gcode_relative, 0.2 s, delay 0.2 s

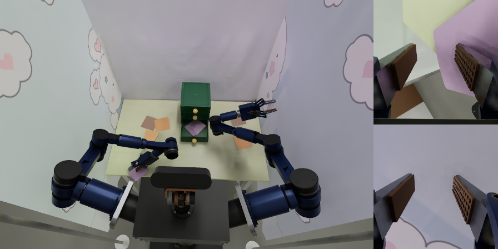R 526 -457 342, 12 -95 27, -45 -30 -84, 46. L 252 328 34, -26 72 -64, 23 -59 -77, 45. Camera -187 -29 1282, 52 3 -85, 4 -100 -1

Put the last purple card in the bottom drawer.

T1 G91 G1 X0.0 Y0.0 Z0.0 A0.0 B0.0 C0.0 S45.1
T2 G91 G1 X-4.7 Y-0.5 Z-0.7
